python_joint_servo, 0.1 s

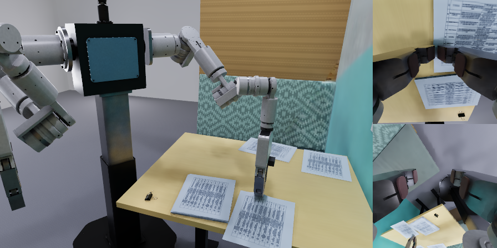R joints 152 -107 -63 -100 123 -142 -140, 355 -435 200, 0 2 -100, -100 3 0, 101. L joints -134 -79 133 -73 -36 101 -69, 599 372 28, 0 0 -100, 51 -86 0, 15. Torso joints 324. Base. Head 16 52. Camera 1200 -402 672, -77 53 -34, 57 82 0
right.servo_j([2.650, -1.873, -1.092, -1.742, 2.147, -2.484, -2.448])
right.gripper.move(0.101)
left.servo_j([-2.342, -1.385, 2.320, -1.277, -0.627, 1.769, -1.212])
left.gripper.move(0.015)
torso.move(0.324)
base.move(0.000, 0.000, 0.000)
head.move(0.288, 0.900)

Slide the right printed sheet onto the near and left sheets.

left.servo_j([-2.351, -1.384, 2.317, -1.287, -0.633, 1.783, -1.216])
left.gripper.move(0.016)
head.move(0.286, 0.898)
